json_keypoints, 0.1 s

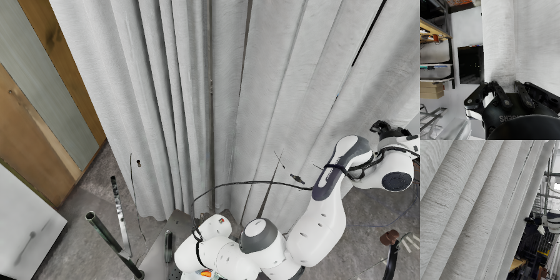R 625 -474 693, 97 -3 -26, 3 100 2, 36. Camera -253 -155 1437, 54 27 -80, 45 -90 0
{"arm": {"points": [508.8, -470.5, 723.7, 623.9, -501.7, 692.5, 625.7, -445.5, 693.5]}}

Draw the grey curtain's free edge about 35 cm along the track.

{"arm": {"points": [502.5, -475.3, 722.9, 616.3, -528.6, 691.8, 620.3, -431.4, 692.1]}}
